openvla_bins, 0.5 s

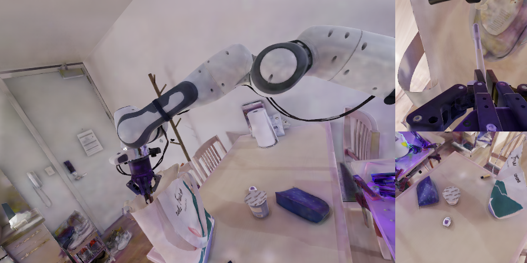R -181 254 624, 21 97 13, 98 -20 -6, 10. Camera 613, -39 -89 -23

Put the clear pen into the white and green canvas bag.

145 163 141 125 128 122 0
